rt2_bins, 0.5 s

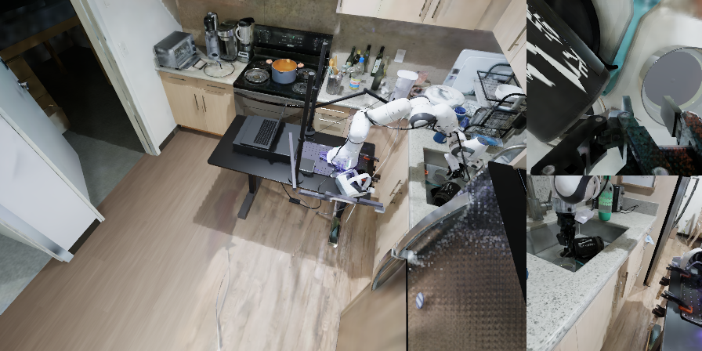R 688 49 -57, -1 3 -100, -26 96 3, 33. Camera -202 -1420 1326, -19 61 -77, 95 30 0

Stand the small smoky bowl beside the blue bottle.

0 128 128 126 128 127 127 158
